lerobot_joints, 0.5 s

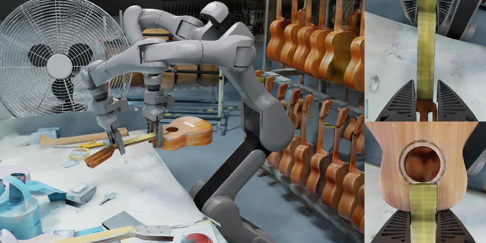R joints 66 -59 -144 -153 -27 10 64, 230 -154 120, 0 0 -100, -25 97 0, 66. L joints -47 3 117 -71 -26 -15 -70, 403 -107 134, -24 -7 -97, -27 96 0, 56. Base. Camera 733 1521 853, -33 -88 -34, -94 35 0
{"right_j1.pos": 66.4, "right_j2.pos": -58.6, "right_j3.pos": -143.6, "right_j4.pos": -152.6, "right_j5.pos": -26.9, "right_j6.pos": 10.5, "right_j7.pos": 64.0, "right_grip.pos": 55, "left_j1.pos": -46.7, "left_j2.pos": 2.6, "left_j3.pos": 116.6, "left_j4.pos": -71.1, "left_j5.pos": -25.7, "left_j6.pos": -15.0, "left_j7.pos": -70.2, "left_grip.pos": 47, "forward.pos": 0.0, "left.pos": 0.0, "turn_left.pos": 0.0}

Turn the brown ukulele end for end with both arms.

{"right_j1.pos": 65.2, "right_j2.pos": -56.5, "right_j3.pos": -142.4, "right_j4.pos": -154.2, "right_j5.pos": -17.6, "right_j6.pos": -10.7, "right_j7.pos": 64.2, "right_grip.pos": 21, "left_j1.pos": -45.4, "left_j2.pos": -11.5, "left_j3.pos": 118.6, "left_j4.pos": -46.6, "left_j5.pos": -34.9, "left_j6.pos": -23.9, "left_j7.pos": -78.3, "left_grip.pos": 92, "forward.pos": 0.0, "left.pos": 0.0, "turn_left.pos": 0.0}
